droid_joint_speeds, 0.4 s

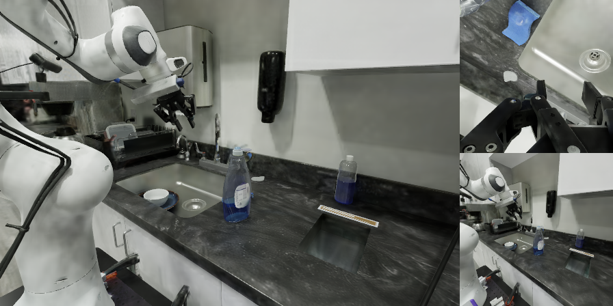R joints 11 -42 5 -155 -14 137 -2, 424 87 439, 46 -9 -88, -36 89 -28, 45. Camera -118 -450 558, 80 53 -27, 56 -83 1

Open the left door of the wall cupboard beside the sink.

[-0.18, -0.31, -0.33, 0.07, -0.04, -0.12, -0.29, 0.49]
